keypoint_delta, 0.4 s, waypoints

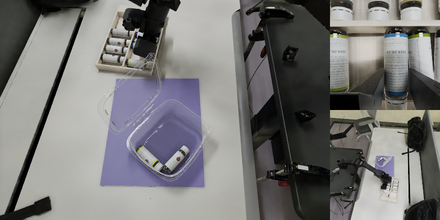R -78 548 514, -33 94 6, 18 0 98, 22. Camera 577, -2 89 45, 100 2 0

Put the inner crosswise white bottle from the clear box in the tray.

R504500523502501504500501494
